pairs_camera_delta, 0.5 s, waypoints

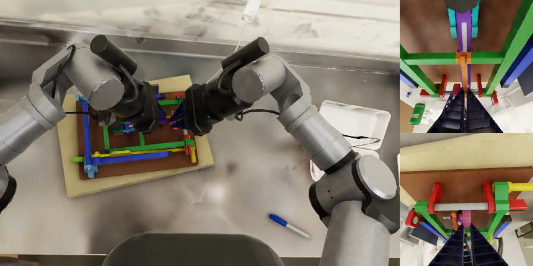R -67 -25 821, -61 29 73, 12 95 -27, 12. L -92 -39 825, 32 24 92, -16 -94 30, 6. Camera 878, 14 -32 -94

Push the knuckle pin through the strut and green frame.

R: position x=+1 y=-1 z=+0 rotation rx=+0.2 ry=+0.0 rz=+0.2 grip=-12 | L: position x=+0 y=-1 z=+0 rotation rx=+0.4 ry=+0.0 rz=+0.1 grip=+15
